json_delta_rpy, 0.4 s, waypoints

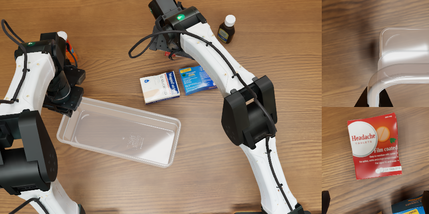R 506 -19 84, 35 -2 -94, -25 -97 -7, 97. L 312 288 88, -19 4 -98, -27 -96 1, 9. Camera 28 37 923, 33 -1 -94, -3 -100 0

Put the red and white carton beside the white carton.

{"right": {"position": {"x": 11.7, "y": -5.6, "z": -12.7}, "rotation": {"roll": -5.0, "pitch": -1.9, "yaw": 6.6}, "grip": 1.00}, "left": {"position": {"x": -0.1, "y": 0.2, "z": -0.9}, "rotation": {"roll": 0.0, "pitch": -0.2, "yaw": 0.1}, "grip": 0.00}}
